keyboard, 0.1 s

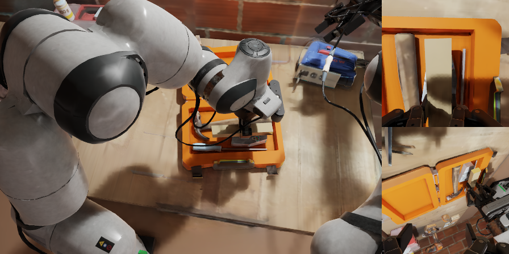R 336 668 717, -77 58 -27, 1 -41 -91, 79. L 98 841 503, 0 100 0, 0 0 -100, 34. Camera 915, -7 85 53, 100 8 0

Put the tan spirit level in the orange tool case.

L> f1 x34
